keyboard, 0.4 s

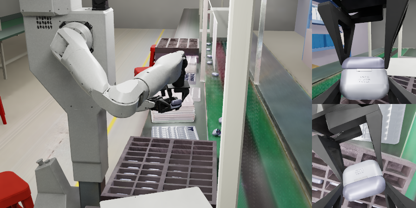R 98 595 1684, -5 97 24, 99 1 14, 55. L 91 628 1701, 44 -26 -86, -88 4 -47, 58. Camera 877, 0 34 94, 100 0 0

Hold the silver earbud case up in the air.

R> w1 x8 L> a3 r6 w2 i13 q1 j7 x11
